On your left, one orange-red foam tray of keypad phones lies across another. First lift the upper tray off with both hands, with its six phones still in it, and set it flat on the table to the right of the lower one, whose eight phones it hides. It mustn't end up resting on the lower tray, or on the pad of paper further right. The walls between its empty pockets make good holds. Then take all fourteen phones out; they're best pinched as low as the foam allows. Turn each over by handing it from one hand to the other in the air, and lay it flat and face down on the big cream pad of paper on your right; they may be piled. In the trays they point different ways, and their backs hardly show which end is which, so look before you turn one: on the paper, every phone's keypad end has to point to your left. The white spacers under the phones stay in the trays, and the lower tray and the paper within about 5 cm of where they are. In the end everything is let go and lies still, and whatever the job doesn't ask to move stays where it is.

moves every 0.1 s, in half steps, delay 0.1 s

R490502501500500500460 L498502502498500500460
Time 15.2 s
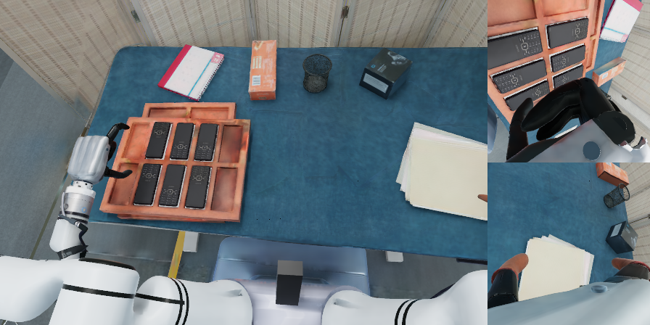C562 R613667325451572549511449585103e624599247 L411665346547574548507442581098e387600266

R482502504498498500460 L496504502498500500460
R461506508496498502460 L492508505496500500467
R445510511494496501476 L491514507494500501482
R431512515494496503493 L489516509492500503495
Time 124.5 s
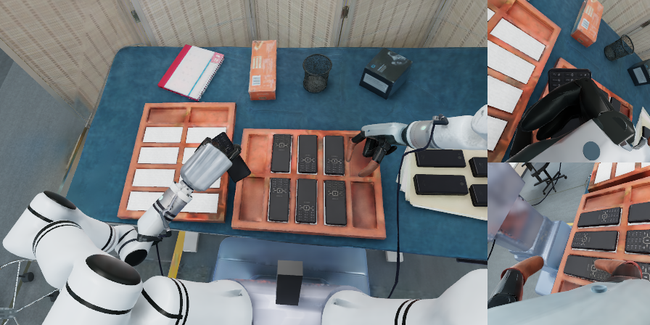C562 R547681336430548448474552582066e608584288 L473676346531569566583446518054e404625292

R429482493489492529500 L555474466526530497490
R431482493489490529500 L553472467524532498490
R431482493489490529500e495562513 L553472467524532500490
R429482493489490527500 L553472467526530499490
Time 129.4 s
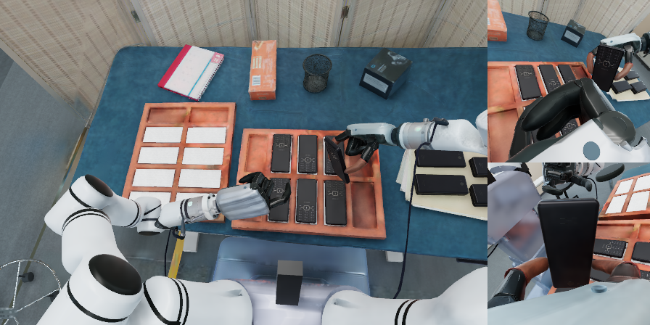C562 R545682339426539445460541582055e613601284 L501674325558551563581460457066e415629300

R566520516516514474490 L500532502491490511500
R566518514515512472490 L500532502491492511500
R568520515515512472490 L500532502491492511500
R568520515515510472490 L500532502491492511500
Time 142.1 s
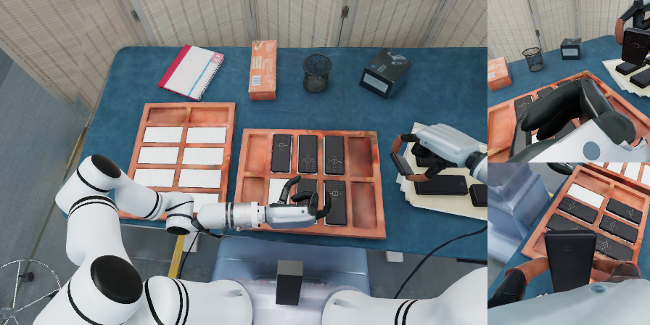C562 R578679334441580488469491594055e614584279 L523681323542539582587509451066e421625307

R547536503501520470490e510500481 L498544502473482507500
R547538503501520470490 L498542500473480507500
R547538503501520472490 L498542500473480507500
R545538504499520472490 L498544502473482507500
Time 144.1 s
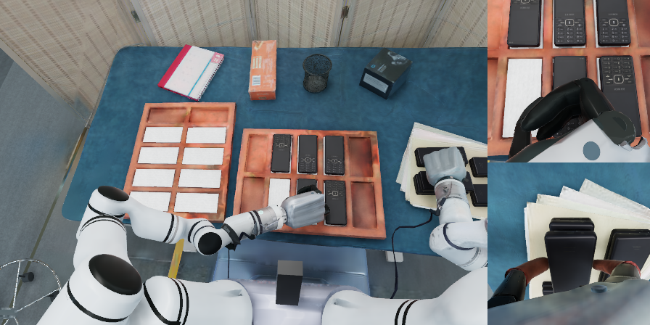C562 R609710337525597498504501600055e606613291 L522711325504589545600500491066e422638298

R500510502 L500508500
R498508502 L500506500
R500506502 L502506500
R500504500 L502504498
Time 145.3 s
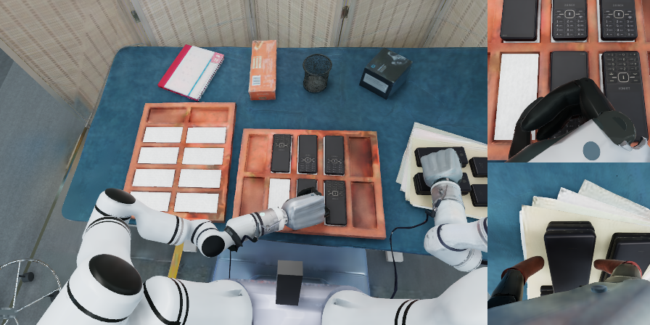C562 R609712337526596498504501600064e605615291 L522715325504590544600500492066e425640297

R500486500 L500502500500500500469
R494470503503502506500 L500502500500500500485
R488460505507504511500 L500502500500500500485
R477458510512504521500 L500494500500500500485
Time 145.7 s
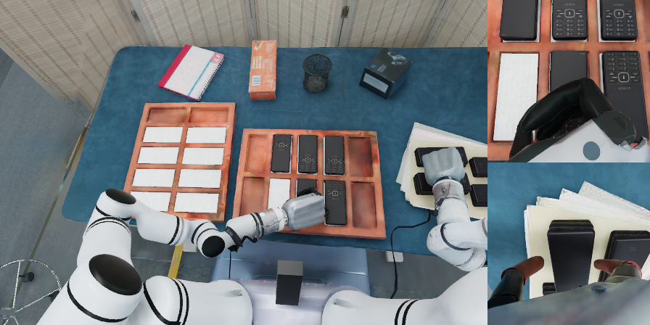C562 R608707337522597500506499600065e607612290 L522715325504590544600500492054e424640297

R467462511515504527500 L500486500
R465468509515504529500 L502470504494498497490
R461472512515504531500 L503458508487494493490
R461474512515506531500 L508452519481488488490
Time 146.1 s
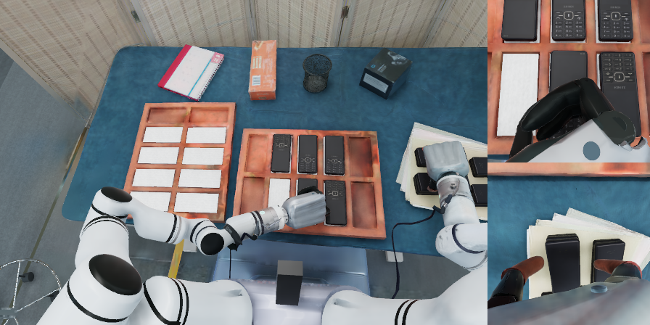C562 R600701340501599510510490599065e610608287 L522710325505592540600497494054e423638298

R459474512515506529500 L512454523472486483490
R459476512517504528500 L515456531472486483490e498472524
R459476514517504530500 L515458533474486482490e502474522
R459478512515506531500 L519460532472486483490
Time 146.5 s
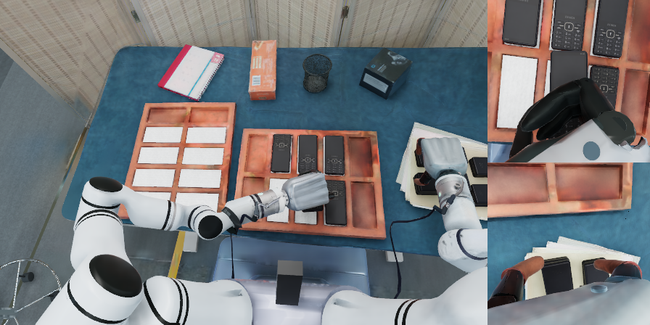C562 R591696343479595522517481597065e612609284 L525702330514597520599484507054e421633301

R457476512515506531500 L519462534474486482490
R455478510515504531500 L520462536474486482490
R457478512517504528500 L520464538472486483490
R457478512517506528500 L520462538472484483490
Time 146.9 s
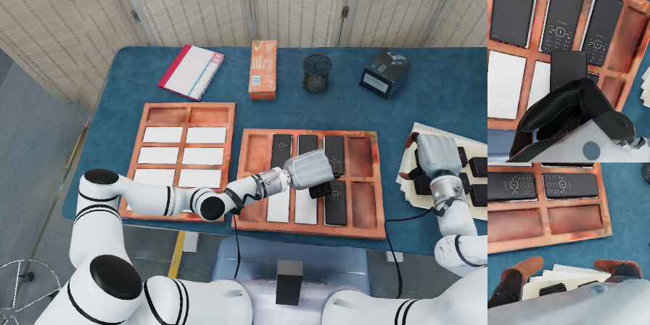C562 R582691345460585533525475594065e613613281 L530694337526597501594474522054e422630304

R459478512515506531500 L520464536474484482490
R459478512515506531500 L519464534472486483490
R459476514517506528500 L520464536472486483490
R457476514517504530500 L522462536472486483490
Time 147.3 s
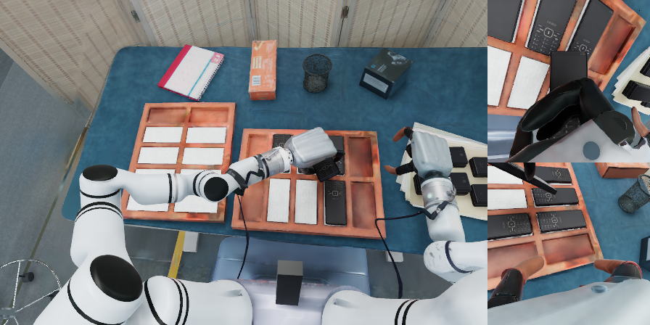C562 R573687348444570544535472589065e612620278 L534687344539591485587469538054e423630305

R457478514517504530500 L522464536472486483490
R459480514515506529500 L523464532470486481490
R457480514515506531500 L521464532470484481490
R457480516517506530500 L521464532472484483490
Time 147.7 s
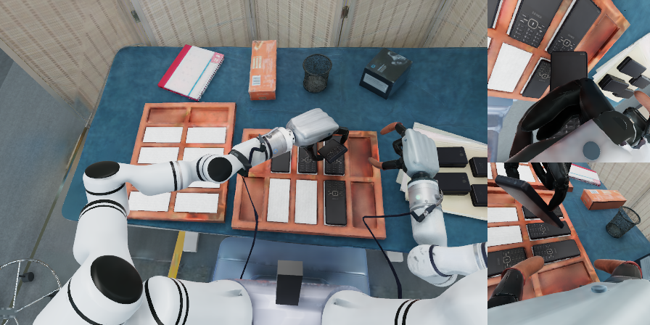C562 R564682351432550553544471585065e609628277 L538680351553580471578468554054e426629307

R458482518517506530500 L521462534472486483490
R462484518515506529500 L521464534472486483490
R469488515512504525500 L519470526474486484490
R479492512510504517500 L513480515483492488490
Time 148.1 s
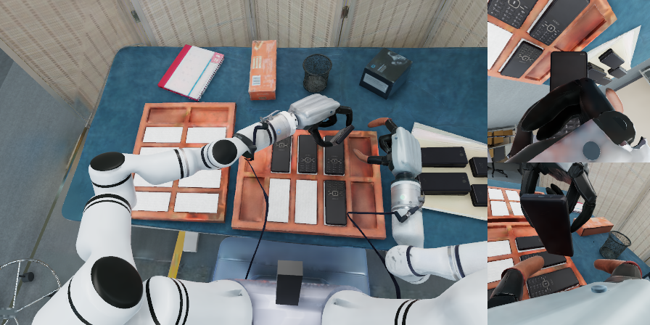C562 R555679354425528560553472580065e604637276 L542674356565565462568472568054e429627310

R483496512510504515500 L512484515487492489490
R485494512510504515500 L511488511485492491490e511492509
R487496509507502511500 L511488509487494493490
R491496507505502510500 L507490509491496495490
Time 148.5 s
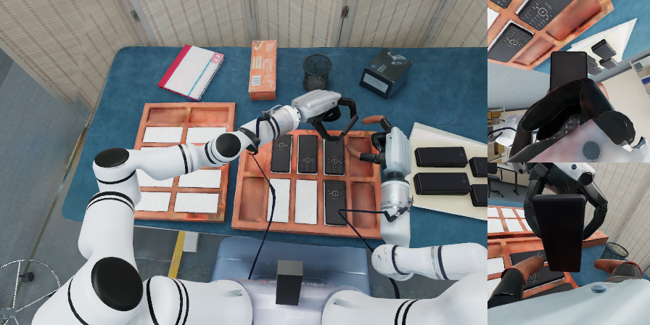C562 R552678356424517563558474577065e599641276 L545671358571557459563475574054e431626311

R491498507503502506500 L509492505494496497490
R489498509 L512494501496496496490
R489496509502500504500 L512494499
R491498507 L508496497
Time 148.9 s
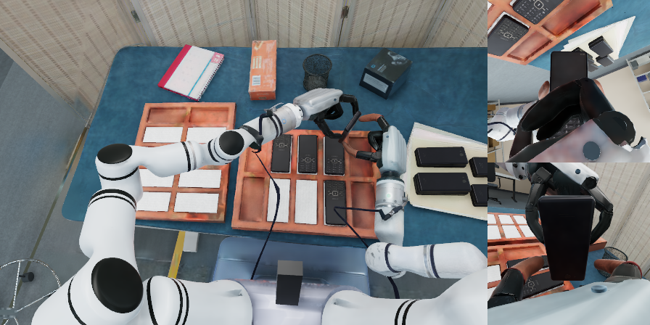C562 R550677358424513564559474576065e597643276 L546670359573554459560476576054e433624312

R492500505 L508498495
R496500502500500500490 L504498498
R498500500500500500490
hold
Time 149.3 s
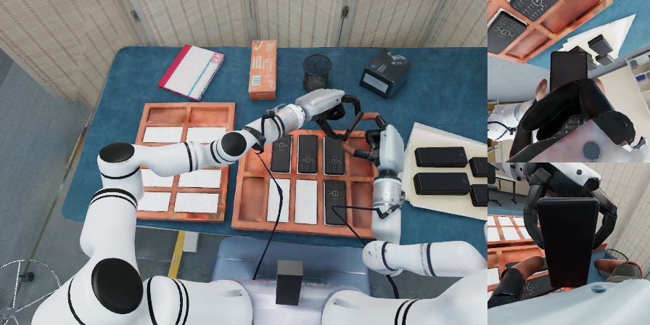C562 R550677358424513564559474576064e597643276 L547670359573554459560476576054e433624313

hold
hold
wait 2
R500500500500500500473
R500500500500500500473
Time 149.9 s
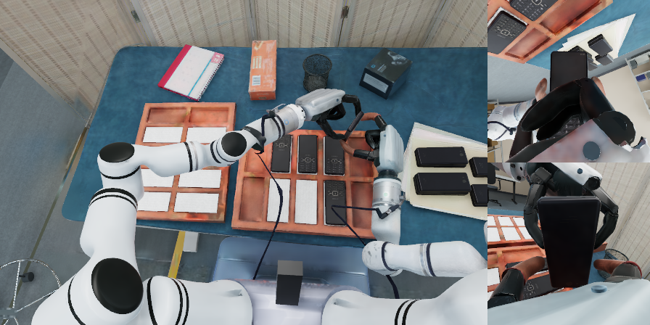C562 R549677358424513564559474576055e596643276 L547670359573554459560476576054e433624313

R500500500500500500484
R500500500500500500485
R500500500500500500485
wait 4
L500500500500500500525
L500500500500500500525
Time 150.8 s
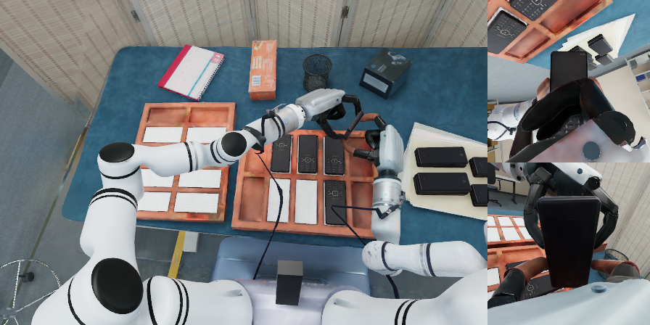C562 R549677358424513564560474576054e596644276 L547670359573554459560476576055e433624313

L500500500500500500512
hold
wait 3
R508500495 L496500504
R515502490 L491500507
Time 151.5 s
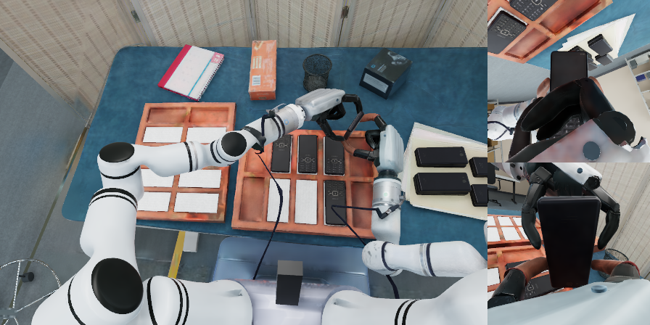C562 R550677358424513564560475576054e597643276 L547670359573554459561476576065e433624312

R533508489497500492490 L477506508504502504500
R547512487493498487490 L469512507511506507500
R558516492488496477490 L473522495519508512500
R562520496485496469490 L484532477526510516500
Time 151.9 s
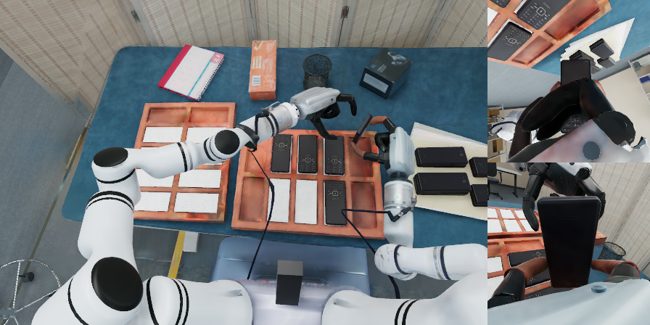C562 R558680356425523562556473578054e603638275 L542672360569561461564473572066e430626311

R560520498485494467490 L495536464526514518500
R558520500483494468490 L495534466526512518500
R559518502483494468490 L497532468528512517500
R557516503483494468490 L497532468528514517500
